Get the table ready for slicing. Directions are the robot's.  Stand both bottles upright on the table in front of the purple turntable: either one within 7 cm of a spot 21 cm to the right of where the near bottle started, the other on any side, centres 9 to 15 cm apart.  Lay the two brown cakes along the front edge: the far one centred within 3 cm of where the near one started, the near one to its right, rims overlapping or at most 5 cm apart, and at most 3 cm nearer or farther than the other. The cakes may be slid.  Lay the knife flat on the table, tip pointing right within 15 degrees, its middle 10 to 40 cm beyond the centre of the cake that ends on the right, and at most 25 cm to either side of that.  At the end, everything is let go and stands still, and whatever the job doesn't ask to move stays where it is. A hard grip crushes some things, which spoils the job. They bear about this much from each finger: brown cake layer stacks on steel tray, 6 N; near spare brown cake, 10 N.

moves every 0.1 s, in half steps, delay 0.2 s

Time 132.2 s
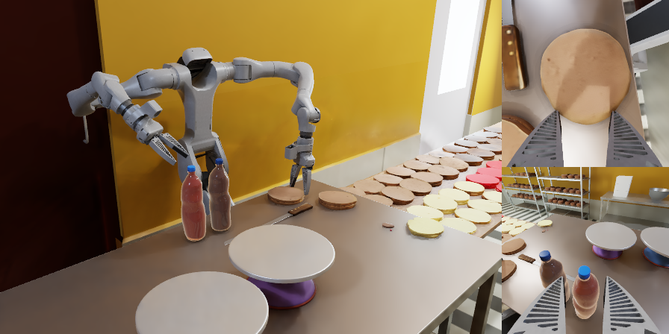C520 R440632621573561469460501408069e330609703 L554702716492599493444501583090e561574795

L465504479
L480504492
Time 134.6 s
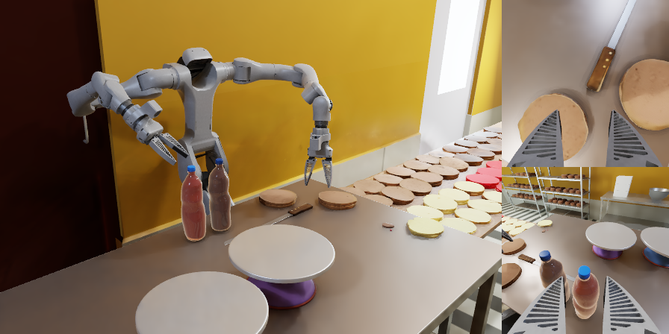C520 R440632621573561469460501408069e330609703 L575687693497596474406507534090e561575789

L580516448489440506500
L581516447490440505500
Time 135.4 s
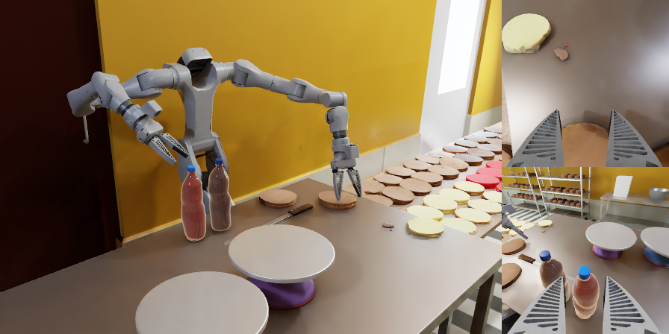C520 R440632621573561469460501408069e330609703 L603693673515592463408500462090e558589773

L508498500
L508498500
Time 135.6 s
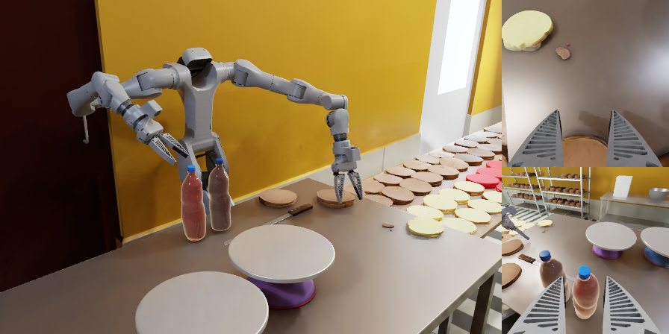C520 R440632621573561469460501408069e330609703 L604694672515592463408499460090e558589772

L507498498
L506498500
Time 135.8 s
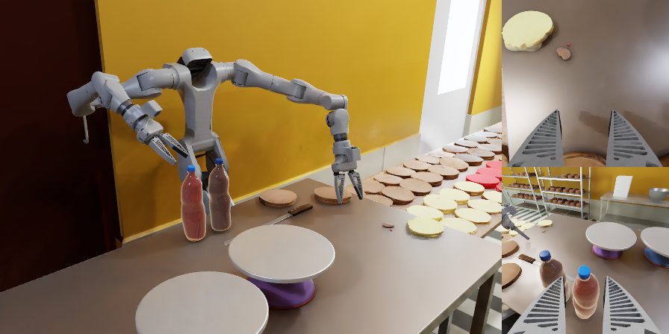C520 R440632621573561469460501408069e330609703 L604694672516592463408500460090e558589772

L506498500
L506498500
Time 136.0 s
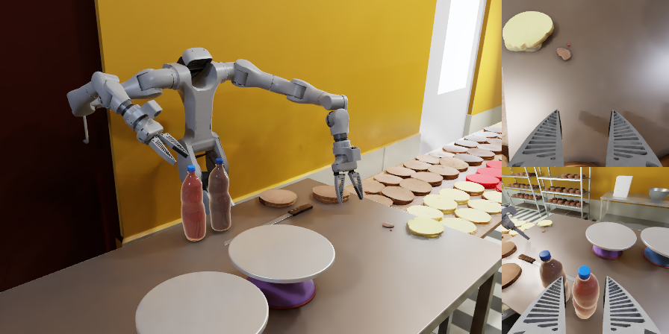C520 R440632621573561469460501408069e330609703 L604694672516592463408500460090e558589771

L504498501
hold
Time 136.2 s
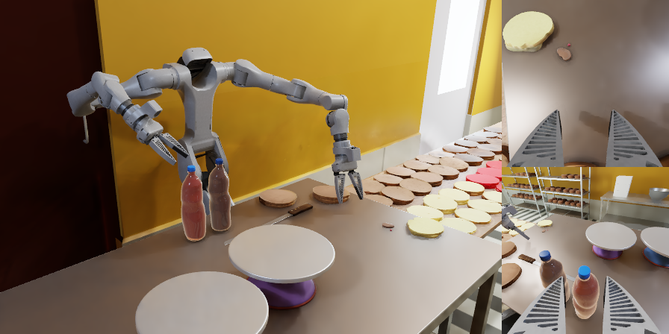C520 R440632621573561469460501408069e330609703 L604694672516592463408500460090e558589771

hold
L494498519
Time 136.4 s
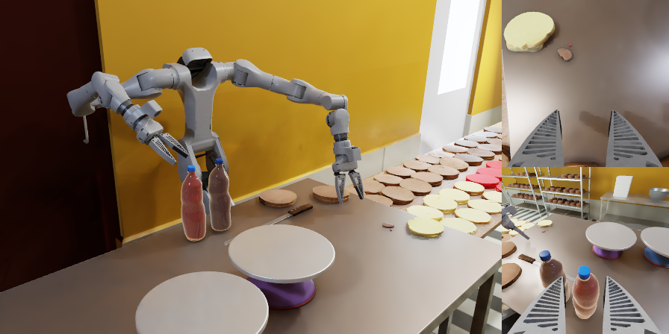C520 R440632621573561469460501408069e330609703 L605694672516591463408500460090e558589772

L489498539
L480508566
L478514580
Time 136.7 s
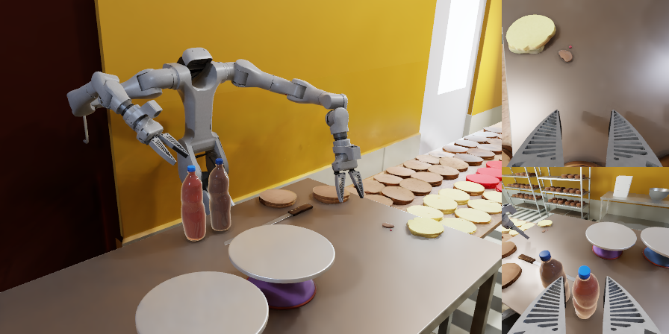C520 R440632621573561469460501408069e330609703 L604692673517591462408501460090e558589775

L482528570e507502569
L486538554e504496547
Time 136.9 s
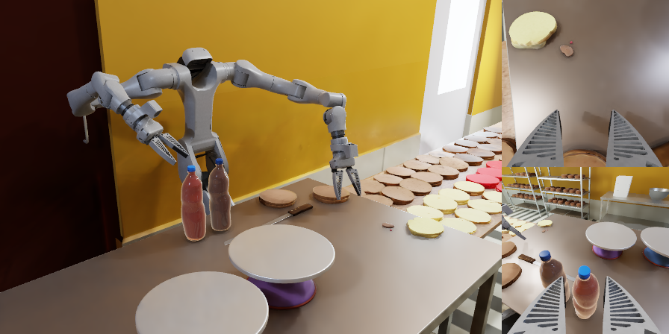C520 R440632621573561469460501408069e330609703 L603692679517591462408500460090e559591782

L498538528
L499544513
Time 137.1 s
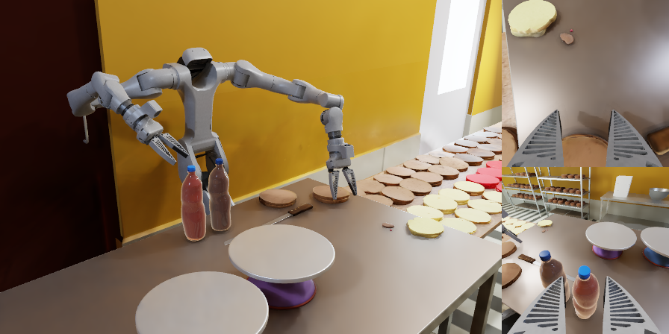C520 R440632621573561469460501408069e330609703 L600696686516591463408500460090e560592787

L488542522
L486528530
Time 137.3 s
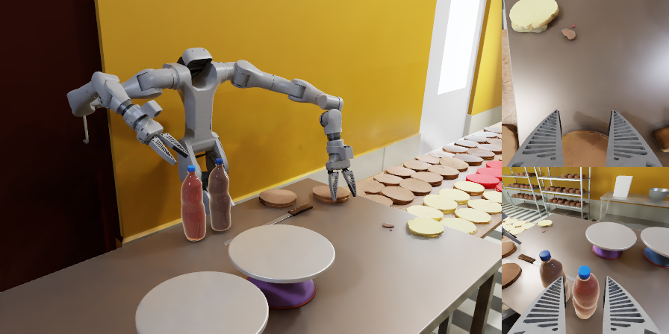C520 R440632621573561469460501408069e330609703 L601699687517591462408500460090e560592790

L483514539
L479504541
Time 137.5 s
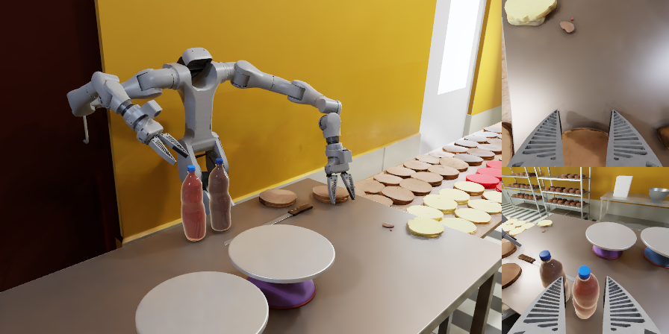C520 R440632621573561469460501408069e330609703 L600702689517591463408501460090e560593791

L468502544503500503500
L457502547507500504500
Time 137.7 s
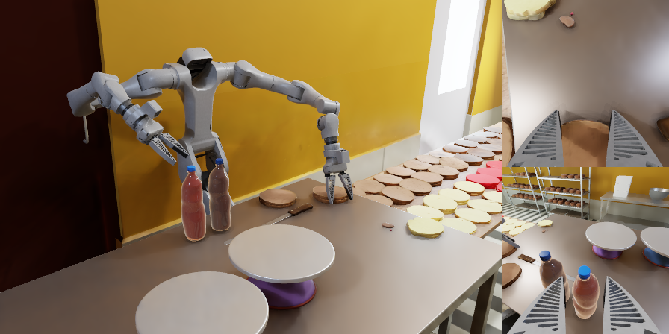C520 R440632621573561469460501408069e330609703 L598703692517591463408501460090e560594795

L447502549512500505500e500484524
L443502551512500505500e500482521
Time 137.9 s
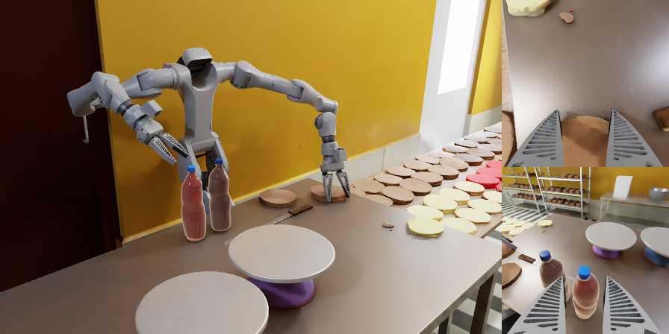C520 R440632621573561469460501408069e330609703 L595702696516592464408500460090e560593798

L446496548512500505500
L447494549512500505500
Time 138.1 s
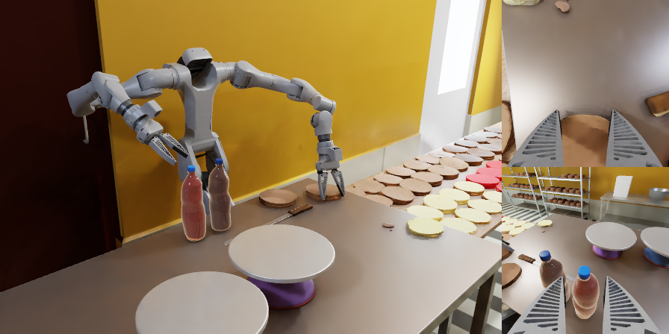C520 R440632621573561469460501408069e330609703 L590703701515593467408500460090e560592801

L447498549510500504500
L448500548510500504500
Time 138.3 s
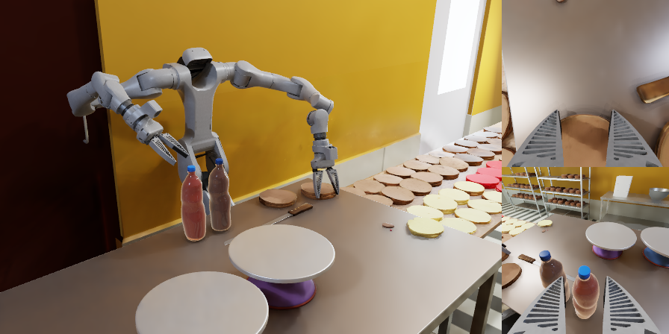C520 R440632621573561469460501408069e330609703 L584702705513595471409500459090e559591803

L457502539507500504500
L466502528
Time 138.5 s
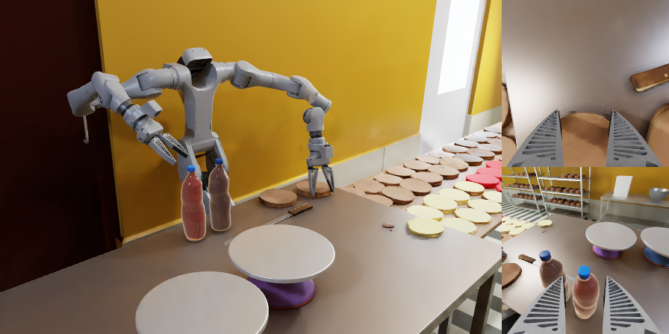C520 R440632621573561469460501408069e330609703 L580701709513596474409501459090e559590805

L480504519
L489506512
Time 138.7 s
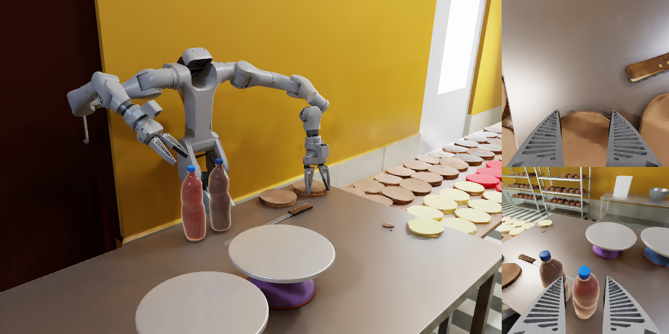C520 R440632621573561469460501408069e330609703 L576701712512596475409501459090e559589806

L493504507
L493504505
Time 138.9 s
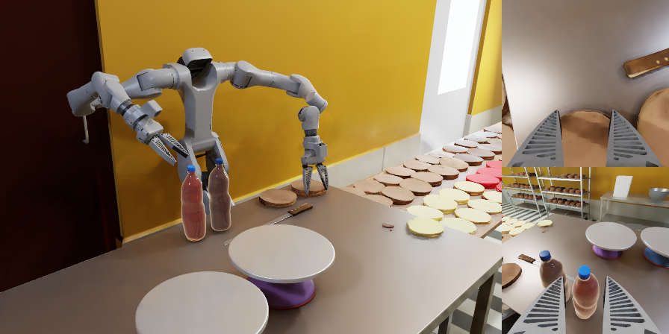C520 R440632621573561469460501408069e330609703 L575701713512596475409501459090e559589808

L493504505
L493504505
L494504503
L494502503
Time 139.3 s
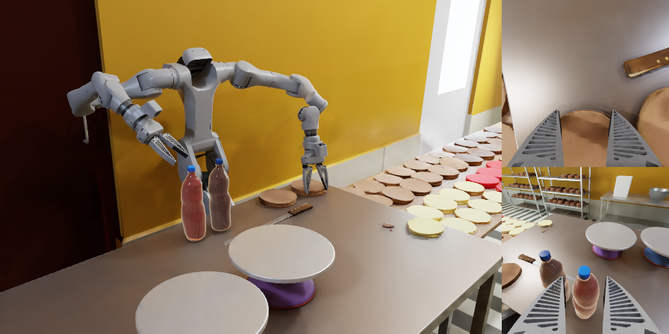C520 R440632621573561469460501408069e330609703 L575701714512596475409501459090e559589808

L497502503
hold
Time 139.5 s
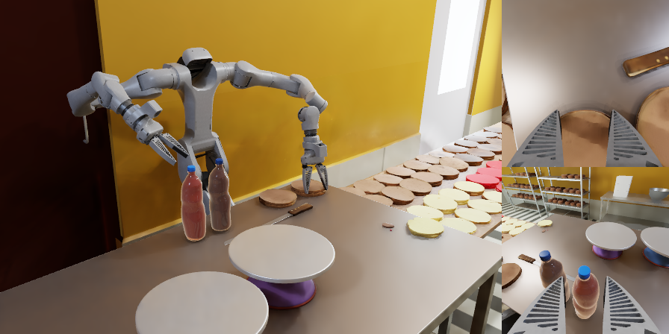C520 R440632621573561469460501408069e330609703 L574701714512596476409501459090e559589808

hold
hold
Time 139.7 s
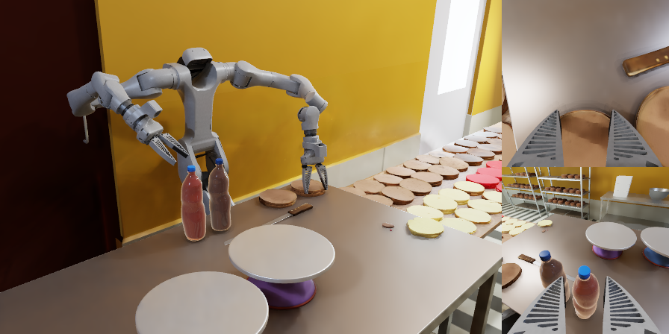C520 R440632621573561469460501408069e330609703 L574701714511596476409501459090e559589808

L503476494
L505452488
L511414488
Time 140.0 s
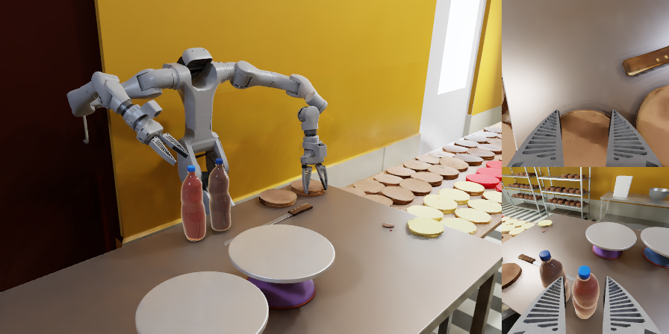C520 R440632621573561469460501408069e330609703 L574701714511596476409500459090e559589808

L508390491
L510402498
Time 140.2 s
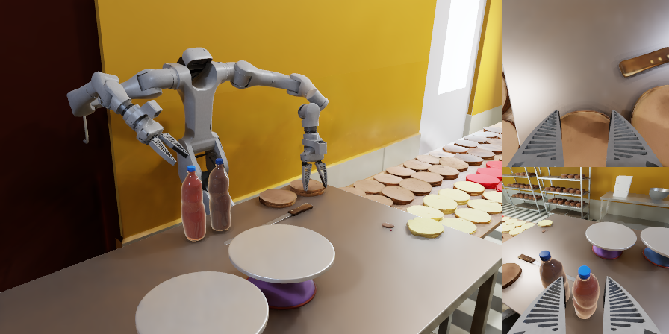C520 R440632621573561469460501408069e330609703 L573696714510597477409500459090e559587807

L510426504
L507460504e499466510
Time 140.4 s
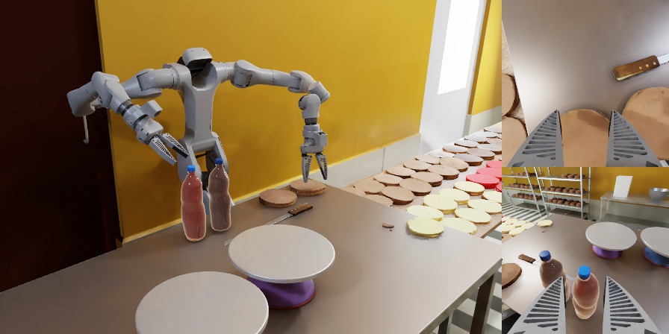C520 R440632621573561469460501408069e330609703 L573686714510597476409499459090e559583808

L508482500e499476504
L512482490
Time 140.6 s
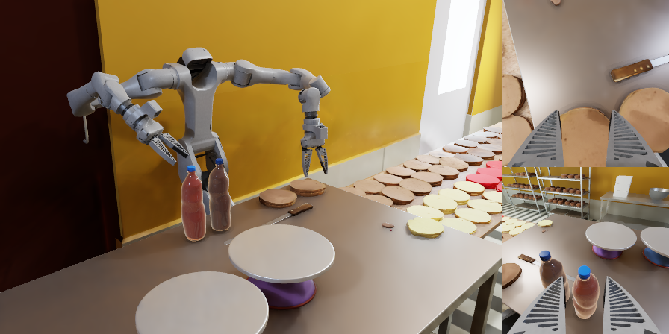C520 R440632621573561469460501408069e330609703 L573681715510597477409499460090e559580809

L512488492
L510494495
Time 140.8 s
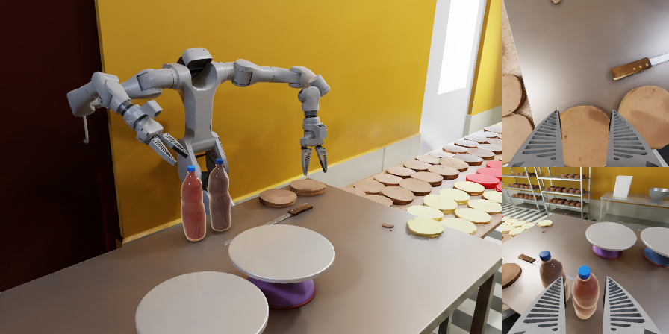C520 R440632621573561469460501408069e330609703 L573680715510597477409500460090e559578809

L508494497
L506496497
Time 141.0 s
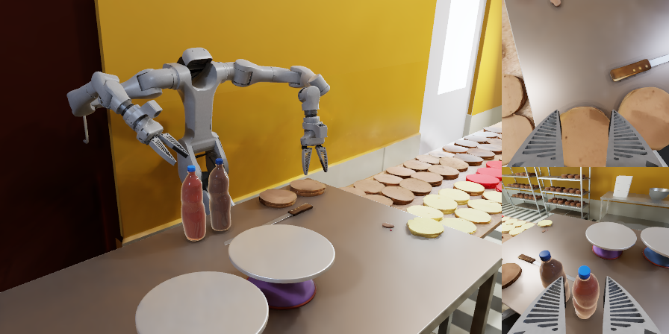C520 R440632621573561469460501408069e330609703 L573680715510597476409500460090e559578809

L504496498
L503498497
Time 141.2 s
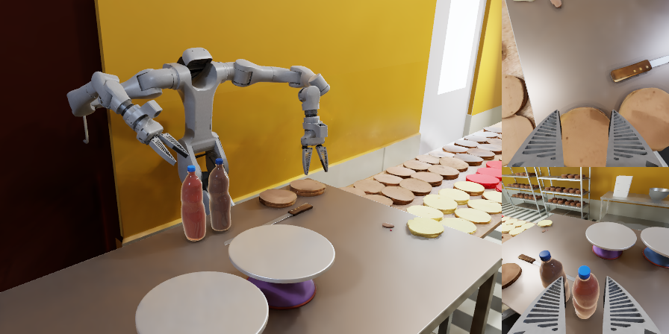C520 R440632621573561469460501408069e330609703 L573679715511597476409500460090e559578809

hold
hold
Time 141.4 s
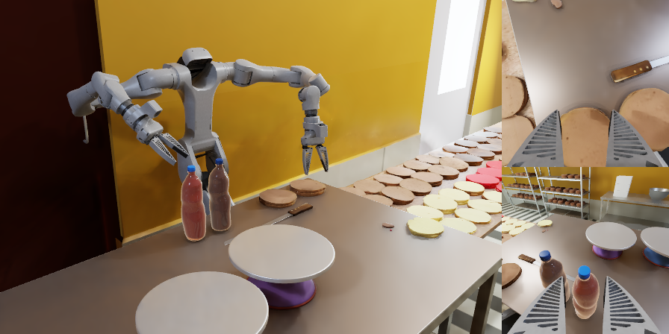C520 R440632621573561469460501408069e330609703 L574679714511596476409500460090e559578809

hold
hold
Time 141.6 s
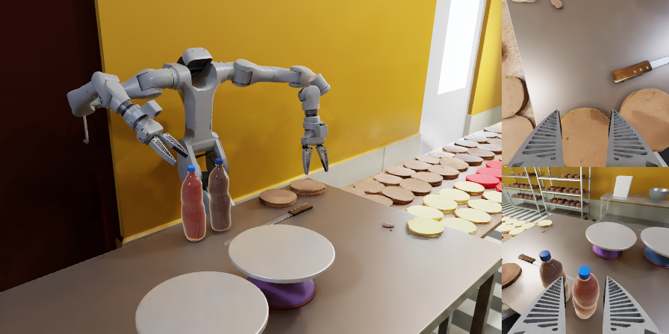C520 R440632621573561469460501408069e330609703 L574679714511596476409500459090e559578809

hold
hold
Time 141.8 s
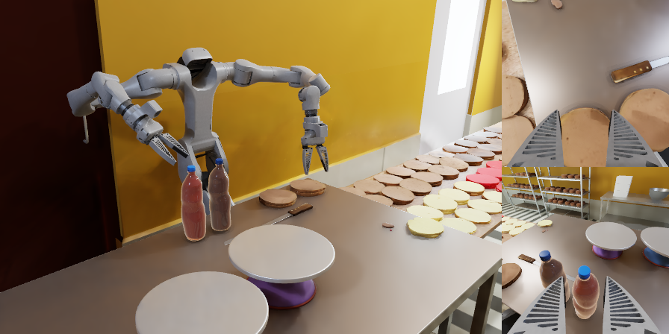C520 R440632621573561469460501408069e330609703 L574679714511596476409500459090e559578809

hold
hold
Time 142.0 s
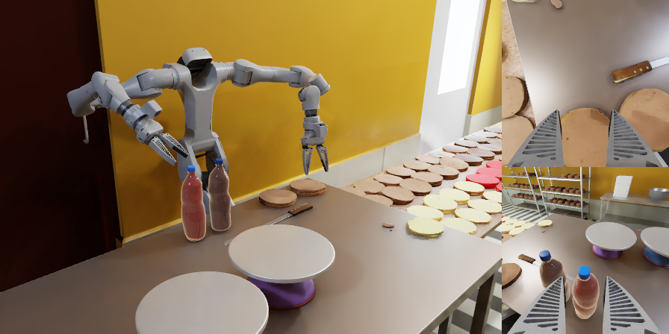C520 R440632621573561469460501408069e330609703 L574679714511596476409500459090e559578809

hold
hold
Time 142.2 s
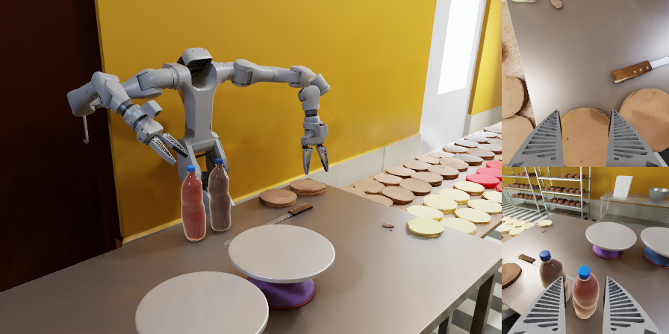C520 R440632621573561469460501408069e330609703 L574679714511596476409500459090e559578809

done
